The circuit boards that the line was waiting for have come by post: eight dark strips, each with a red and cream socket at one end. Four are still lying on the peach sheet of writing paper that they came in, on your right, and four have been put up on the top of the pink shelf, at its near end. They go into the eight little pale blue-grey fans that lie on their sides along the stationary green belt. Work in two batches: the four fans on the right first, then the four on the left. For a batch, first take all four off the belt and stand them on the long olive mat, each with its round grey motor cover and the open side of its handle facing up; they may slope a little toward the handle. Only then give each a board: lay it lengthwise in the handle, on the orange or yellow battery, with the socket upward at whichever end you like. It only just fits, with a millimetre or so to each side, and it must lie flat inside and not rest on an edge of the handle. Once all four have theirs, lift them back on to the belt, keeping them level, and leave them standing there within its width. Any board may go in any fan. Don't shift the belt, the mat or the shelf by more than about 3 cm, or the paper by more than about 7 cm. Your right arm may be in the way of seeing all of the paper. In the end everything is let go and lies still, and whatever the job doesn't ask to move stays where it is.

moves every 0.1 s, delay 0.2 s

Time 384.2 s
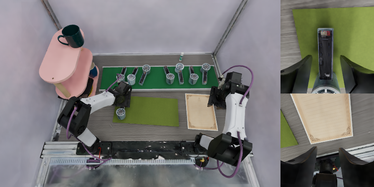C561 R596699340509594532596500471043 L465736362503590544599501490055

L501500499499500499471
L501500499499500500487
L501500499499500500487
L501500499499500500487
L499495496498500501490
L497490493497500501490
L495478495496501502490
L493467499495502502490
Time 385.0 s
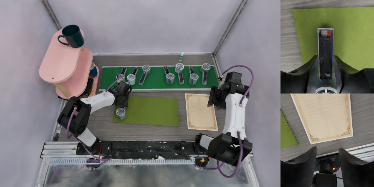C561 R596699340509594532596500471043 L465736362504590543599501490029

L489451514496503501490
L485440528499503500490
L476437541
L470441545498503501490
L464448547495503502490
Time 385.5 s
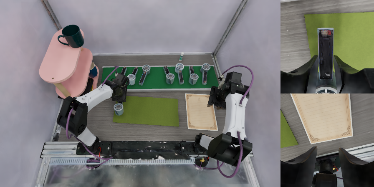C561 R596699340509594532596500471043 L463726366503592539599501489029

L462452546494503502490
L465455547496503501490
L468457548499503501490
L476472548501503500490
L482487547502503500490
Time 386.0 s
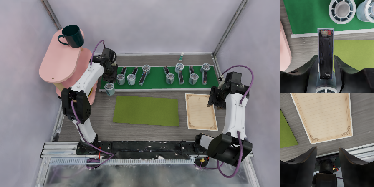C561 R596699340509594532596500471043 L449704393503591540600500493029

L489511542
L494527541501502500490
L498536541
L500537545503502500490
L501528546507502499490
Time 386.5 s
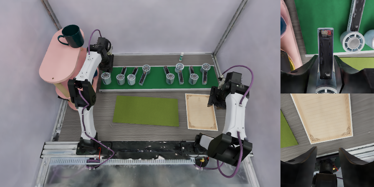C561 R596699340509594532596500471043 L443708411503592539600500492029

L501520545509501499490
L500511533509501499490
L501504528510500499490
L500500519509501499490
L500500513507501499490
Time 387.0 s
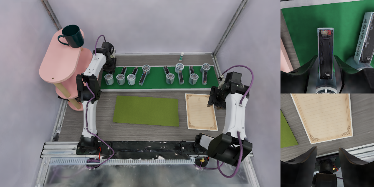C561 R596699340509594532596500471043 L443726423503593537600501491029

L499501507504500499490
L499498505503500500490
L500494506504500500490
L500494506504500500490
L500494505503500500490
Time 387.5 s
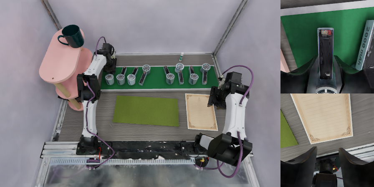C561 R596699340509594532596500471043 L443729425503592540600500491029

L500493505503500500490
L500492505504500500490
L500492505504500500490
L500492505503500500490
L500491503
L500491503
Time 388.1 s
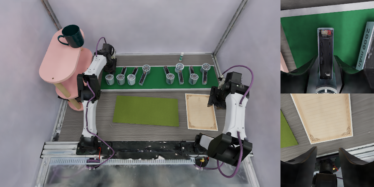C561 R596699340509594532596500471043 L443729425503591540600500491029

L500491503
L500491503
L500491503
L500492503
L500492502
L500494501
L500495501
L500495501
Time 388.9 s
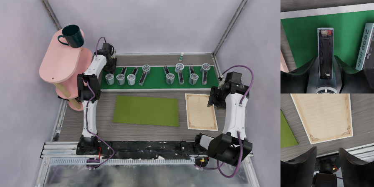C561 R596699340509594532596500471043 L443729426503591541600500491029

L500495501
L500496500
L500497499
L500498499
hold
hold
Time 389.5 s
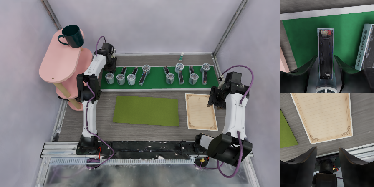C561 R596699340509594532596500471043 L443727426504591542600500491029

L500502498
L500502498
L500503499
L500505500500500500490
L500507501
L500509501
L500511501
L500513500
L500512499499500500516
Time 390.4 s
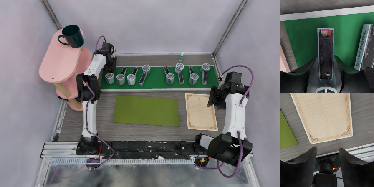C561 R596699340509594532596500471043 L443727427504590543600500491029

L500510499499500500516
L500505497499500500514
L499502495
L499494491497500501500
L498489487496500501500
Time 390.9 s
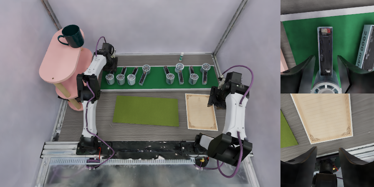C561 R596699340509594532596500471043 L443727427504590543600500491044

L498477483495500501500
L499465481496500500500
L500450476499500500500
L500442470501500500500
L501449456501500500500
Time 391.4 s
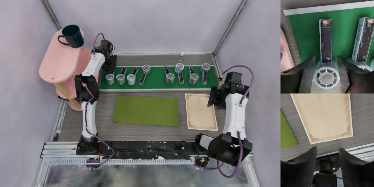C561 R596699340509594532596500471043 L442720424504590543600500491044

L503461447500500500500
L503489439495500500500
L504509443493500500500
L505526457491499501500
L505532470491499501500
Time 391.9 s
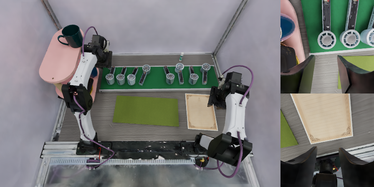C561 R596699340509594532596500471043 L441694409505586551600500491044

L505527488494498501500
L503522496496498501500
L503516501497498500500
L502514502498498500500
L502514501497498500500
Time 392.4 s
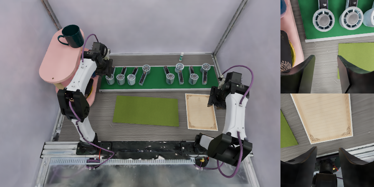C561 R596699340509594532596500471043 L442698396505589544599500489044

L502515501497498501500
L502514500497498501500
L502513500497499501500
L501511500
L500509501
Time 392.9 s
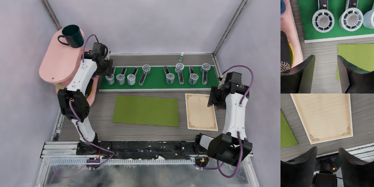C561 R596699340509594532596500471043 L442699396505589545600500491044

L499508501
L499506500
L499503500
hold
hold
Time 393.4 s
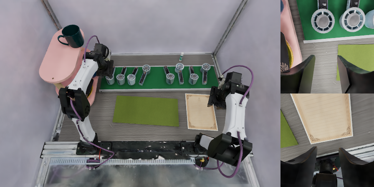C561 R596699340509594532596500471043 L442702396504590543600500491044

hold
hold
hold
hold
hold
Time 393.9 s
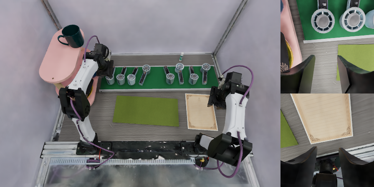C561 R596699340509594532596500471043 L442702396504590543600500491044

hold
hold
hold
hold
hold
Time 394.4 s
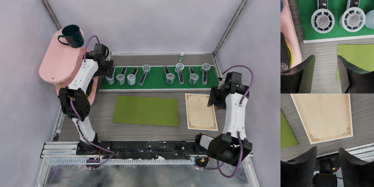C561 R596699340509594532596500471043 L442702396504590543600500491044

hold
hold
hold
hold
hold
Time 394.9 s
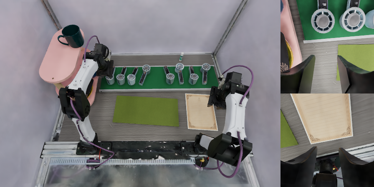C561 R596699340509594532596500471043 L442702396504590543600500491044

done
